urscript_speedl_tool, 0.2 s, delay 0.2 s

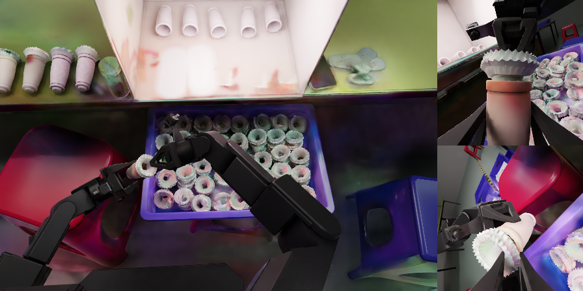R -149 783 314, -85 52 -11, 41 77 50, 17. L -198 820 306, 86 -10 50, 49 41 -77, 47. Camera 750, 3 91 42, 100 -3 0

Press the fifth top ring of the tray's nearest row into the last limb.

speedl(in_tool([-0.005, 0.001, 0.009, 0.02, 0.24, 0.36]), a=5) # right
rq_move(255) # right
speedl(in_tool([-0.001, -0.004, -0.004, 0.00, 0.00, 0.00]), a=5) # left
rq_move(248) # left
